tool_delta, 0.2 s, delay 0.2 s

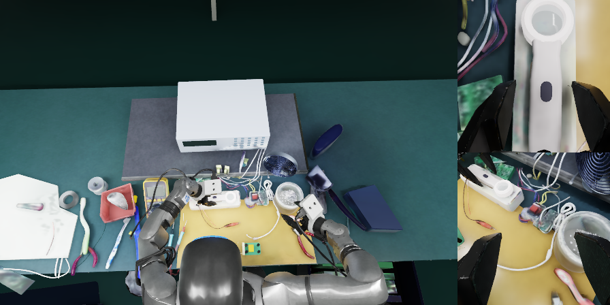R 201 880 219, -60 58 56, 74 14 65, 60. L -48 1012 300, 56 83 3, 6 -1 -100, 48. Camera 1067, 0 90 43, 100 0 0

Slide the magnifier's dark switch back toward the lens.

R500500500500500500499 L522500469499501500501
